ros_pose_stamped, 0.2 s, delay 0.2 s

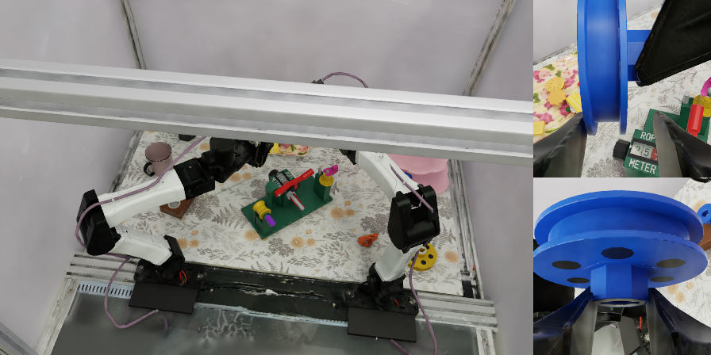R 286 22 358, 20 98 -10, 58 -20 -79, 32. L 258 59 350, 86 -50 -5, -51 -86 -11, 42. Camera -585 -59 1262, 62 8 -78, 13 -99 0
right_pose: {position: {x: 0.2862, y: 0.0215, z: 0.3580}, orientation: {x: -0.724, y: -0.169, z: -0.277, w: 0.609}}
right_gripper: {position: 0.0320}
left_pose: {position: {x: 0.2584, y: 0.0594, z: 0.3502}, orientation: {x: 0.689, y: -0.227, z: 0.673, w: 0.143}}
left_gripper: {position: 0.0417}

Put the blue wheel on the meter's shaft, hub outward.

right_pose: {position: {x: 0.2841, y: 0.0213, z: 0.3515}, orientation: {x: -0.730, y: -0.164, z: -0.269, w: 0.607}}
right_gripper: {position: 0.0004}
left_pose: {position: {x: 0.2435, y: 0.0775, z: 0.3465}, orientation: {x: 0.700, y: -0.216, z: 0.670, w: 0.121}}
left_gripper: {position: 0.0421}
